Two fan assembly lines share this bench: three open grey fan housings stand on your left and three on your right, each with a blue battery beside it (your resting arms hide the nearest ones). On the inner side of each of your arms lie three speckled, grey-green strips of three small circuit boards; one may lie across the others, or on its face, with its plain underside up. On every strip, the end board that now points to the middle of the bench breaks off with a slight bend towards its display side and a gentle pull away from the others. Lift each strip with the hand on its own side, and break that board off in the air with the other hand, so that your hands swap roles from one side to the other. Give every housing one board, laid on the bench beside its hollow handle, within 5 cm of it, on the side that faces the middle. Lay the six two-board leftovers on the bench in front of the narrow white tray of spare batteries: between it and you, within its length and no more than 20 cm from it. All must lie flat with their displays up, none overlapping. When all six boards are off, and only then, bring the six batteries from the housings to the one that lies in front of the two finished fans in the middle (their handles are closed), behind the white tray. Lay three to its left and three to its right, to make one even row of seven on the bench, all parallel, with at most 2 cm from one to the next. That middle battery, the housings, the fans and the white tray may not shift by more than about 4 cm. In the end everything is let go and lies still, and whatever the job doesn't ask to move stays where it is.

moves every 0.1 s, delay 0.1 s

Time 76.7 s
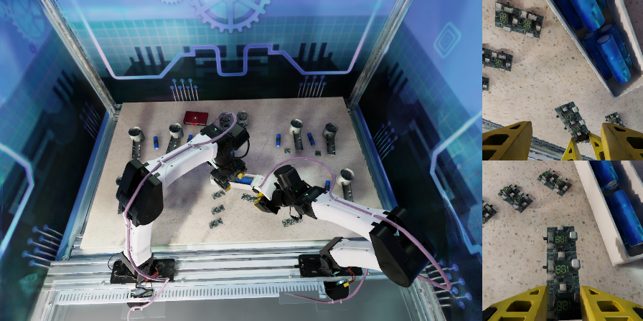C557 R509710340437573526541503591024 L494701352523597491569490572052

R475487509507512508490 L484508486489485502500
R485481517508510508490 L485503489493491503500
R490476521510508509490 L486498491496494503500
R490476519510506508490 L485497491496496504500
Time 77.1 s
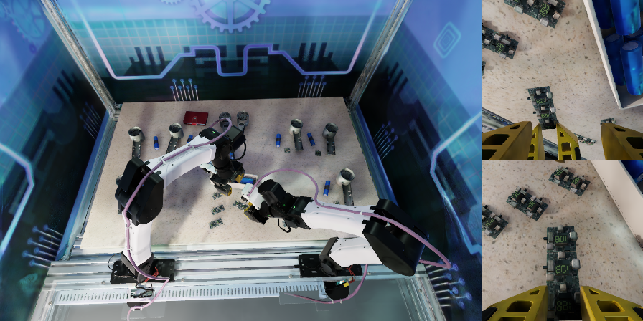C557 R504713336440574531550504586024 L495704350527595486558495581052

R490477517509504508490 L484497491496497504500
R490477515509503508490 L484498491496497504500
R490478514508502507490 L484498491496498504500
R492481511507501506490 L487500491496498504500
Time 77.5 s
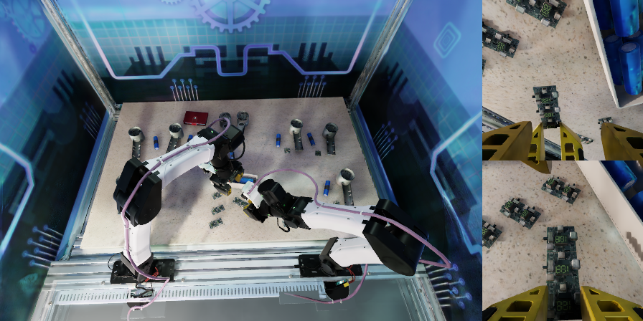C557 R503712339439571535553503585024 L493703350527595487556496583052

R493484508505500505490 L491501492497499504500
R494486506504500504490 L494502494498500503500
R496490504503500503490 L497502497
R497494503 L498501498
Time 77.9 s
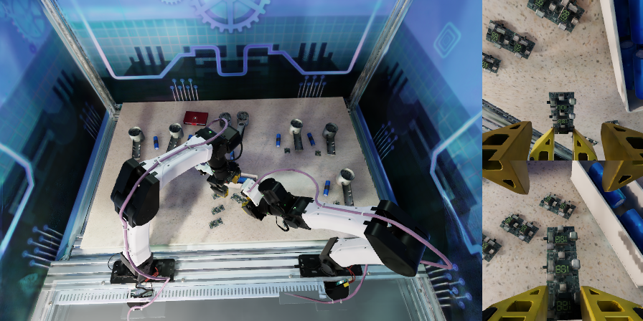C557 R502709340437568538553501585024 L491704348525595484555500583052

R498496502
R499498501
R499498501
R499498501
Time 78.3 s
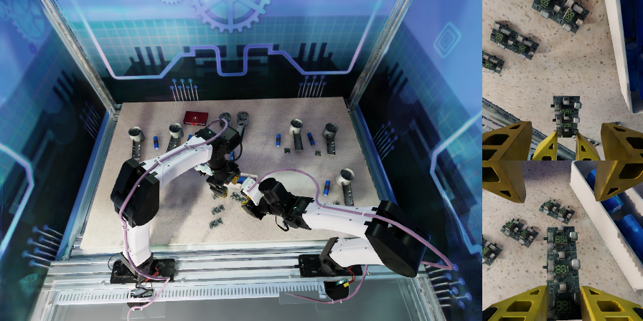C557 R501708340437567539553501585024 L491704348525595483555500583052

R499498500
hold
hold
hold
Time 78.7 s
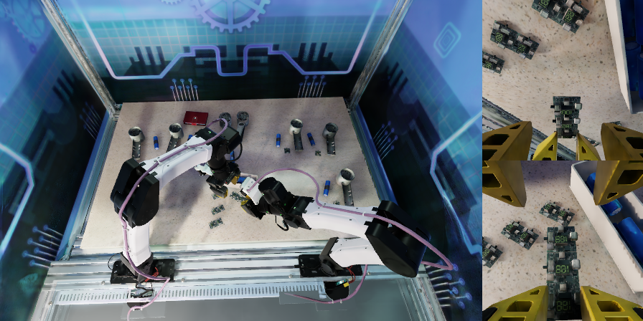C557 R501708341436566539553501585024 L491704348525595484555500583052

L504505502501500499500
L508510504502499498500
L511518502502499498500
L514523502503499498500
L512522499502499498490
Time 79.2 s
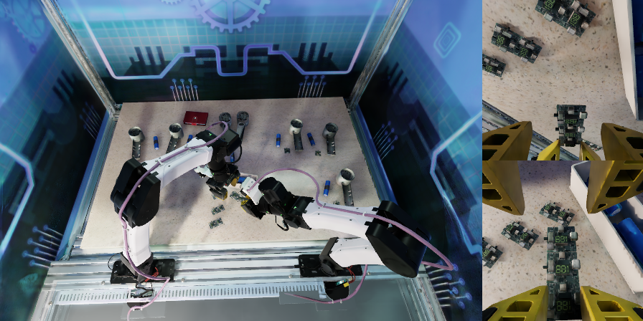C557 R501708341436566539553501585024 L490707347524595483555501584052

L510519499501500499490
L508513503501499499495
L507509504
L507508504
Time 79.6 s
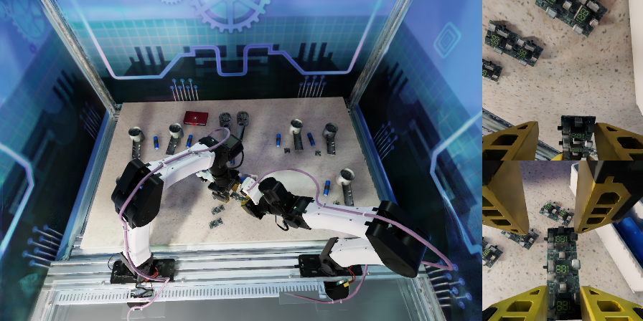C557 R501708341436566539553501585024 L491710345524595483555501584043

L507508504
L507507504
L506507504
L505507503
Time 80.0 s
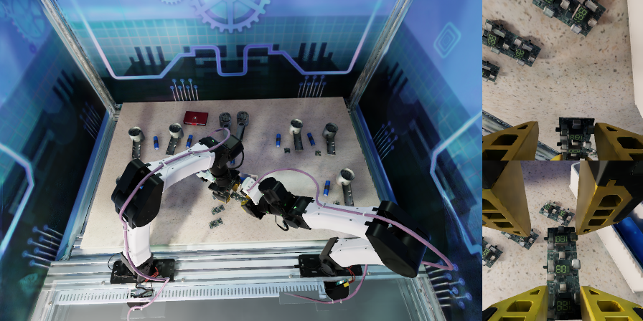C557 R501708341436566539553501585024 L492710345525595484555500584043

L503507502
L502507501
L500506500
L500504500
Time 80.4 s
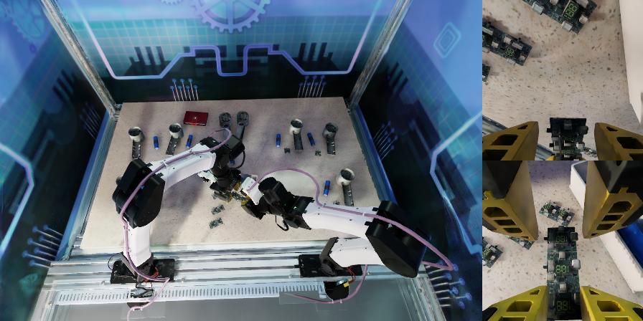C557 R501708341436566539553501585024 L493712346526595484554499584043

hold
hold
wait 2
L500500500500500500492
L500500500500500500492
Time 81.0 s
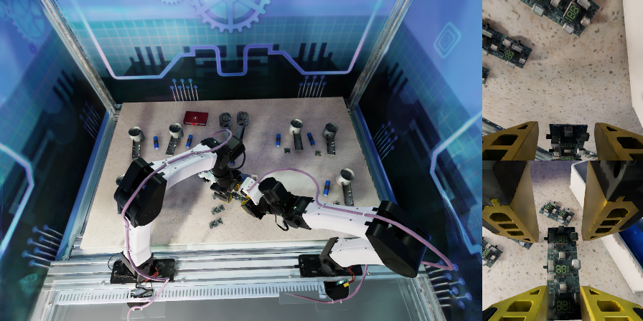C557 R501708340436566539553501585024 L493712346525595484554500584039

L500500500500500500489
L499500500500500500492
L500500500500500500485
L499500500500500500489
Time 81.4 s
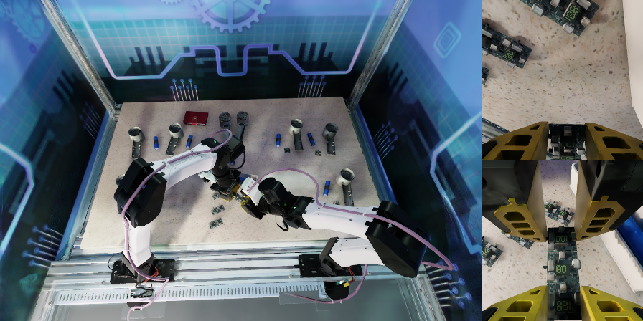C557 R501708340436567539553501585024 L493712346525595484554500584026

L499500499500500500493
L499500499500500500493
L494500501504499507494
L488501504507498514504
L486499505511498518500
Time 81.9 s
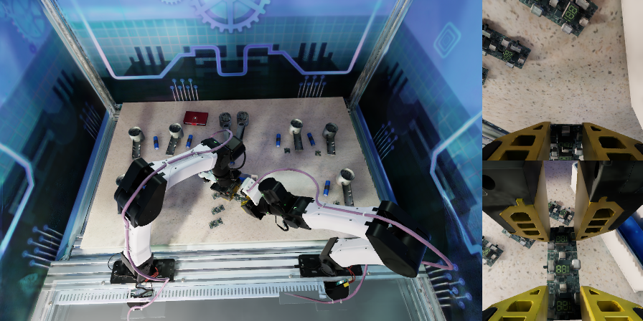C557 R501708340437567539553501585024 L493712346524596485554499584024

R499499502 L484497507513498521490
R500499501 L483496508513499522490
L483496508512499521504
R500499499 L484496509511500518500
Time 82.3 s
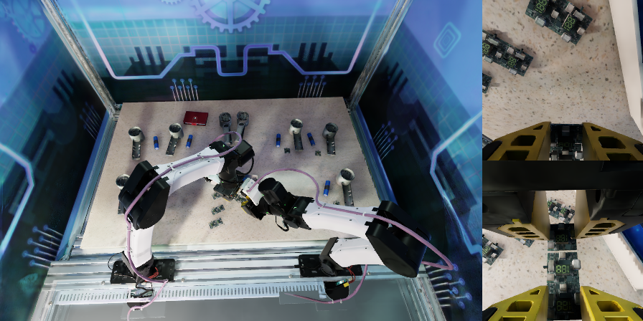C557 R501708340437567538553501585024 L493712346509599496555499584024

R501500499 L485496509509500516500
R503496501501502502490 L483496509506500512500
R504493504502504503490 L481497510503500508500
R502500514503511505490 L466492518501496506500
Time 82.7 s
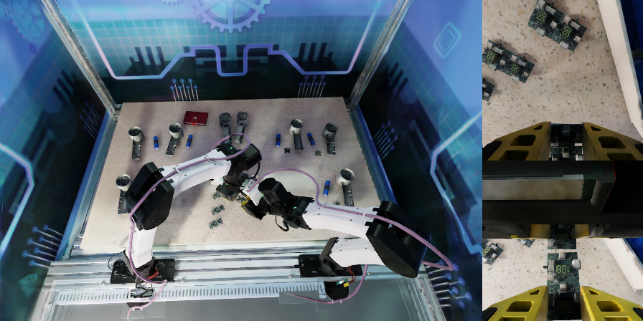C557 R501708340437567539553501585024 L492712347499600502557499582024

R501508524504519506490 L454486524499493504500
R501526524502520504490 L436482535499489503500
R503540518499519501490 L425479539499487501500
R505542506498511499490 L420479540499486499500
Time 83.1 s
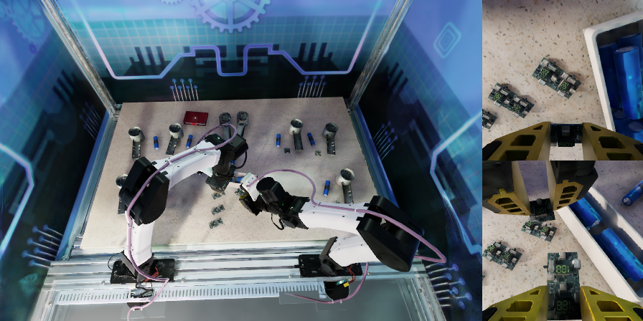C557 R500711347441563550565501576024 L476711359496600501544501590024

R505537500498506499490 L420480539500486498500
R507530497499503499490 L422485536499486498500
R508527495498502498490 L425487533498486497500
R509522494498502497490 L428486534497486496500
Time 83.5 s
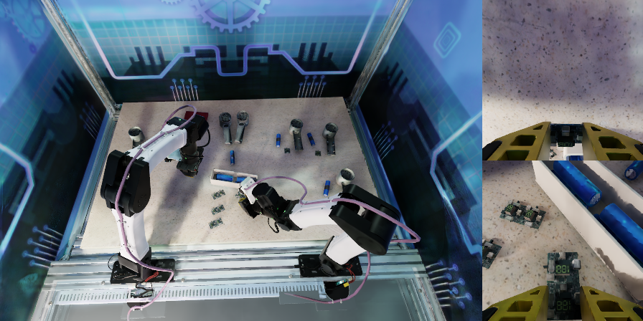C557 R500719347443564551568501574024 L448709373496600500522501598024

R510519494497502497490 L430488537497486496500
R510517494497502497490 L431494536496486496500
R510517494497502497490 L432497532494485495500
R510517493497502496514 L434499534496484495500
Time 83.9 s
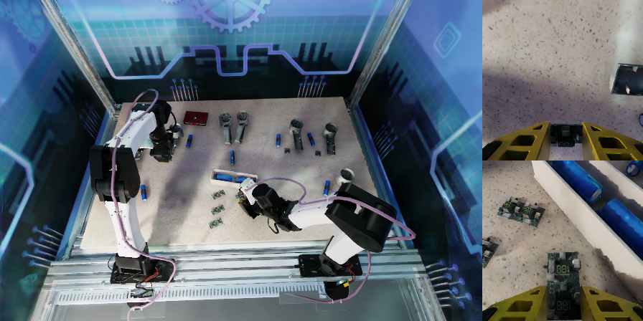C557 R500719348443564552568501573024 L426707386498600501503500600024

R510517493497502496510 L435500538498484495500
R515515485493498492506 L453506527499488495500
R519512477490495487500 L470511516499491496500
R521491472490484489500 L490507501497496496500
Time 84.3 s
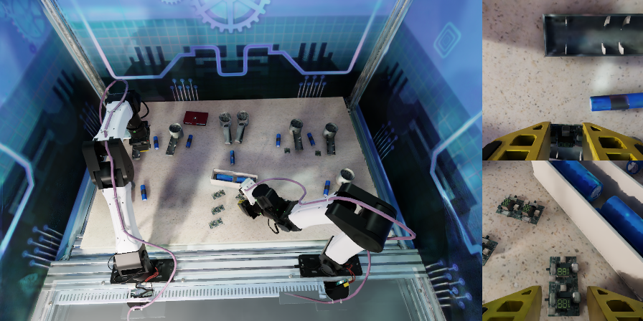C557 R502720346445567550568501573034 L402711399500600502482498598024

R519468471493473495500 L500501499498499496500
R535470474495468500500 L502496498499500497500
R551484474496466502500 L503495497
R564502467494467502500 L503495497
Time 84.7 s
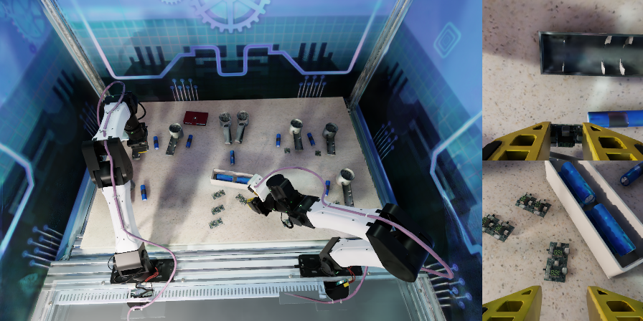C557 R510708346438566542556500583034 L402712400501600501481499598024

R565511456491466504500 L502495497
R560515459494466504518 L502495497
R554514466498466505518 L502495498
R538510480500473505509 L502496499
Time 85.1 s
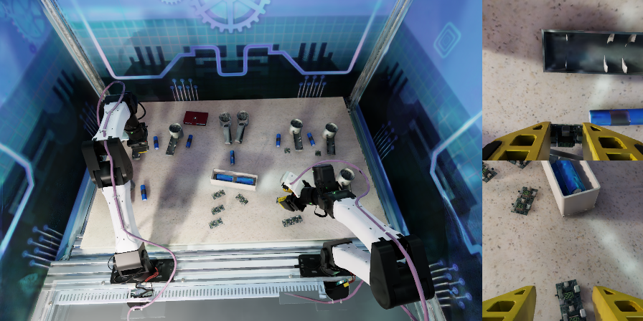C557 R540711345434569528541502591051 L402712399502600501481500598024

R527507491502481505500 L501498499
R509502490502486505500
R497498487500489506500
R490495486498492507500
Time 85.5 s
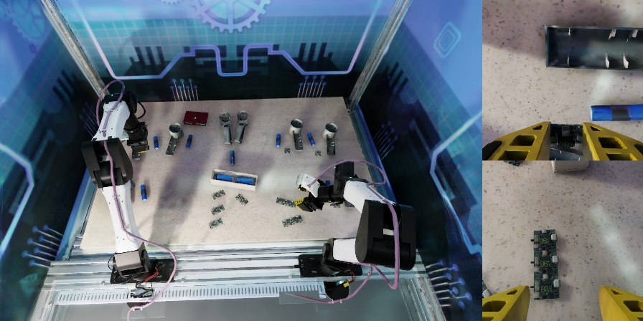C557 R550714347433570523531498595051 L403711399503600500481501598024

R490494488497495508500
R489495488495496508500
R489495488494497508500
R491495489495498507500
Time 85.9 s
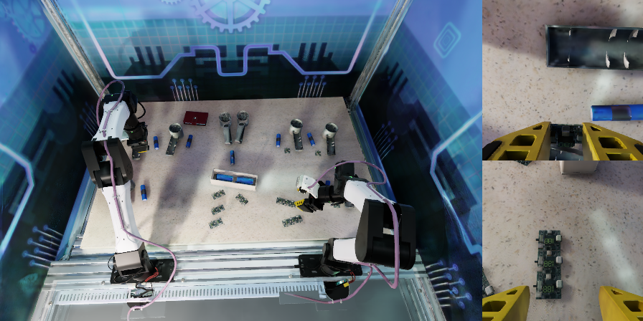C557 R549714346431569521526497597051 L403711399503600500481501598024

R494496492496499506500
R496498494497500504500 L499501501500500500490
R498499496498500502500 L499501501501500500504
hold
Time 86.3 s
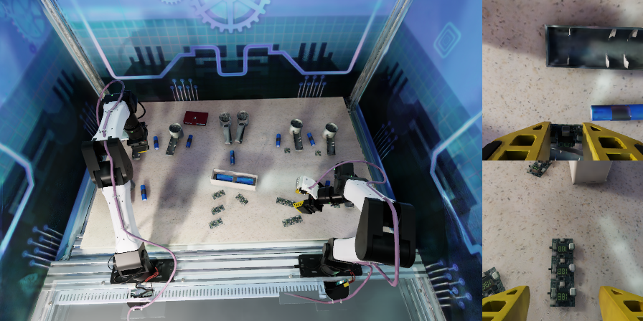C557 R547713344427566518524501597051 L403711399503600500481500598024

hold
L499501500500500500490
hold
L499501500500500500504
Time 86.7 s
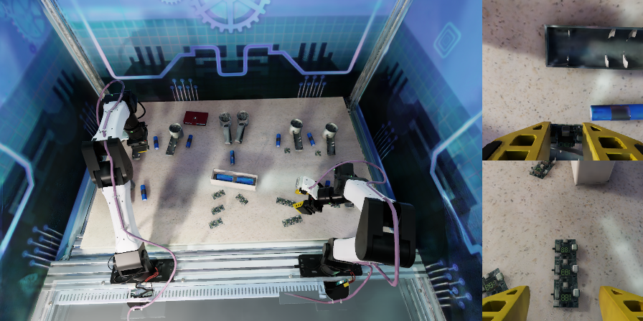C557 R547713343427566517524502597051 L403711399503600500481500598024

R499511507503501499492 L497509504502503500500
R498521514505502499492 L496518507505507501500
R497526510504501499500 L495526506504506501490
R497526501501501499500 L495526506505505501490
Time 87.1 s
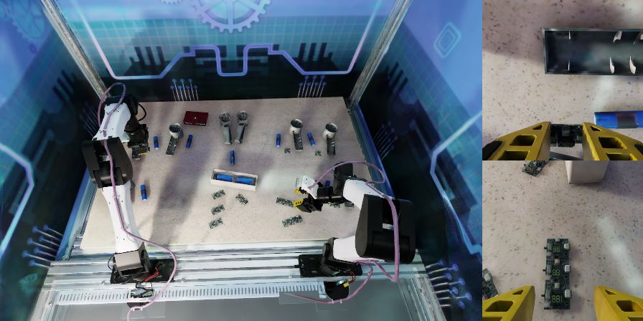C557 R547715345427566519525500597044 L403716398504600499484502599024

R498520499 L496520509506503501504
R498517499500500499500 L497519507505501501500
R498516498 L498513506504500500500
R498516496498500499500 L498510504503500500490
